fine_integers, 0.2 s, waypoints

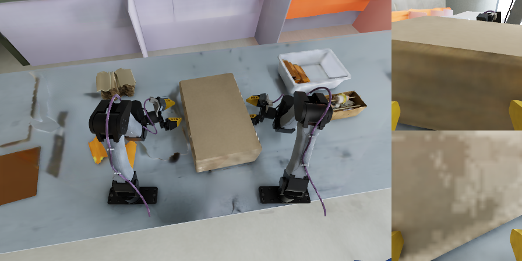R 404 -199 61, 29 96 -3, 96 -29 -2, 92. L 357 142 108, 34 -94 -5, -94 -35 7, 93. Camera -189 40 879, 50 1 -87, 0 -100 -1
40399,-19922,6116,-14569,-10586,-13900,9247,35679,14195,10831,15266,-9939,13877,9300

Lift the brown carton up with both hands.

40070,-20144,6131,-14410,-10651,-13868,9300,35501,14283,12336,15018,-10120,14502,9300
